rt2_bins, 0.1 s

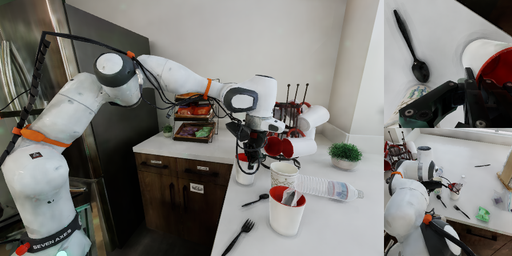R 643 -234 96, -2 9 -100, 48 88 7, 5. Camera 130 -565 426, 56 79 -27, 81 -59 -5

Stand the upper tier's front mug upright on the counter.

0 128 128 128 128 128 128 255
